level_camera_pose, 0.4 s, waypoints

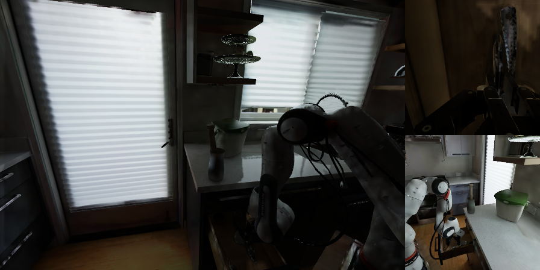R 263 753 632, -1 99 12, -99 1 -16, 18. Camera 475, 1 29 96, 100 -3 0
R566688408499599512401501484018

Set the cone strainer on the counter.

R566690408497599513401500484000
